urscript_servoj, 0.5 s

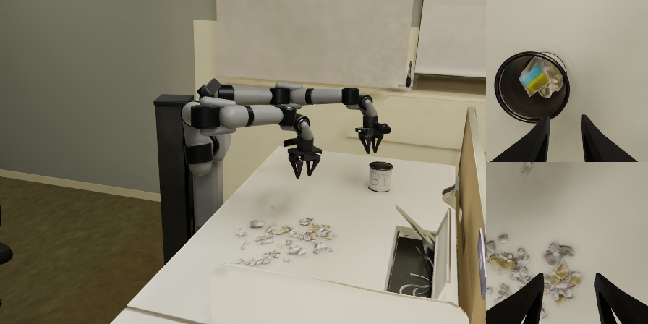R joints -101 69 -80 -120 11 7 -83, 391 -154 153, -1 0 -100, 83 56 -1, 44. L joints -84 13 -50 -48 -3 49 -87, 647 116 159, 9 -19 -98, -90 -43 0, 27. Torso joints 517. Base. Camera 394 -1880 823, -12 93 -34, 99 12 0
servoj([-1.7543, 1.2044, -1.3973, -2.0965, 0.1885, 0.1249, -1.4436]) # right
rq_move(130) # right
servoj([-1.4703, 0.2280, -0.8711, -0.8385, -0.0598, 0.8604, -1.5211]) # left
rq_move(177) # left
set_torso([0.517])
set_base([0.000, 0.000, 0.0000])

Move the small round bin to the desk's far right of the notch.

halt
